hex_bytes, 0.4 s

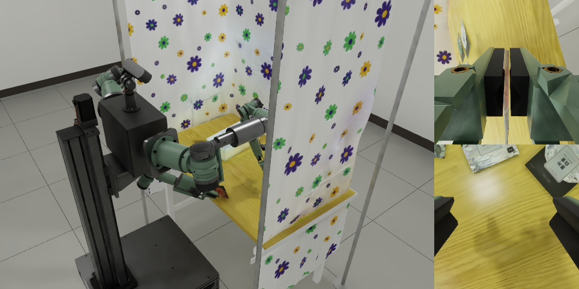R 225 1172 1534, 33 94 6, 21 -1 -98, 68. L -16 1244 1387, 86 50 10, -50 87 -5, 4. Camera 1293, 0 56 83, 100 0 0

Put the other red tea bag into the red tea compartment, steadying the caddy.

80080080080080080012E70874B8C57D07F87D8FFF
